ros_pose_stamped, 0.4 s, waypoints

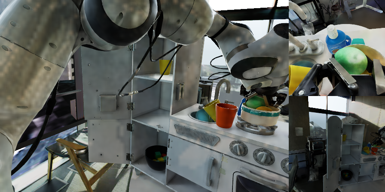R 713 -436 541, 70 4 -71, -16 -96 -22, 65. Camera -79 -350 712, 86 46 -23, 48 -88 4
pose: {position: {x: 0.7129, y: -0.4356, z: 0.5407}, orientation: {x: -0.918, y: 0.117, z: -0.372, w: 0.072}}
gripper: {position: 0.0654}

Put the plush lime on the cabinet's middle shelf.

pose: {position: {x: 0.7130, y: -0.4373, z: 0.5408}, orientation: {x: -0.917, y: 0.117, z: -0.374, w: 0.070}}
gripper: {position: 0.0160}
